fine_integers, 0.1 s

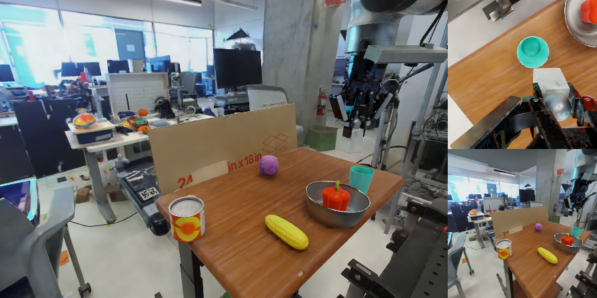R 496 -104 152, -2 1 -100, 44 90 0, 30. Camera 266 426 293, 77 -54 -34, -57 -82 -1
49618,-10390,15232,-7012,-30353,-63,2971

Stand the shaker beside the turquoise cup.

48122,-14914,14511,-8147,-30353,-49,2
